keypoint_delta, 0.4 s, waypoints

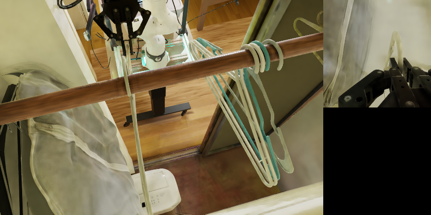R -80 471 371, 11 68 -73, 99 0 15, 9. Camera 1394, 0 91 42, 100 0 0

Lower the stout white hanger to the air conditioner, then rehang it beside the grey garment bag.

R500501501511500501493500499
